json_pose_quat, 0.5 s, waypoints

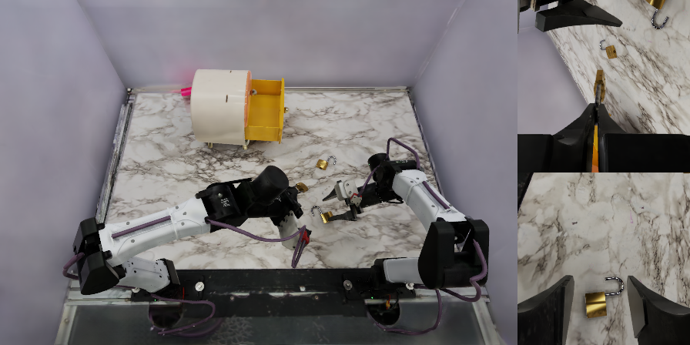R 193 -160 125, -10 88 -46, 95 22 20, 53. L 187 -49 240, 27 -74 -61, -39 50 -77, 4. Camera -154 49 962, 49 -1 -87, -1 -100 0
{"right": {"position": [0.193, -0.160, 0.125], "rotation": [0.344, -0.490, -0.701, -0.386], "gripper": 0.053}, "left": {"position": [0.187, -0.049, 0.240], "rotation": [0.031, -0.242, 0.865, -0.438], "gripper": 0.004}}

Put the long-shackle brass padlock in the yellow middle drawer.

{"right": {"position": [0.126, -0.189, 0.102], "rotation": [0.330, -0.719, -0.603, -0.105]}, "left": {"position": [0.306, -0.034, 0.298], "rotation": [0.037, -0.624, 0.627, -0.465], "gripper": 0.000}}
